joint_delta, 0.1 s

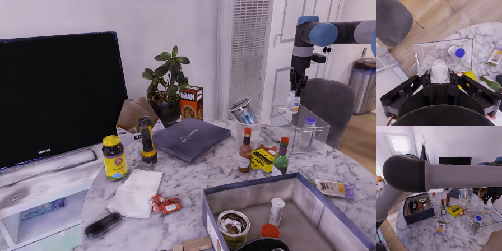R joints -222 -43 49 -96 -90 93, 688 -432 232, 0 0 -100, -71 71 0, 43. Camera 265 604 582, 66 -60 -44, -69 -73 -3

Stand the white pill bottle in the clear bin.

R500503519478500500460
